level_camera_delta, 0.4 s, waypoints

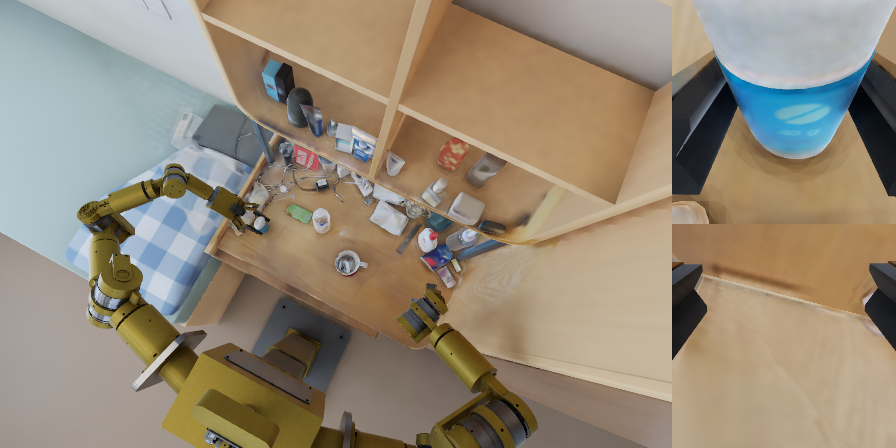R 300 1267 -7, 18 98 -4, 19 0 98, 67. L -263 1436 291, 62 73 -30, -44 0 -90, 45. Camera 1500, 1 98 20, 100 -1 0

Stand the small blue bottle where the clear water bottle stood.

R500500500500500500502 L500501500500501500519
